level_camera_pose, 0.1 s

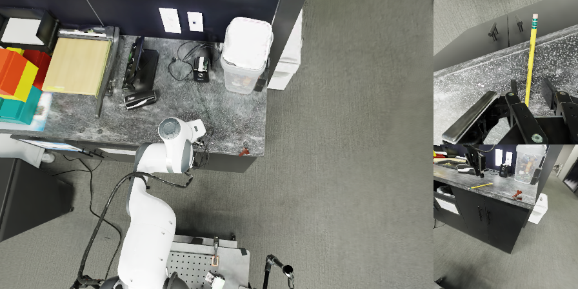R -115 967 274, 8 98 17, -92 1 40, 34. Camera 1039, 0 97 25, 100 0 0
R471742318508598517408501540034

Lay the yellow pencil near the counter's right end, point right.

R470744321507599515409500541035
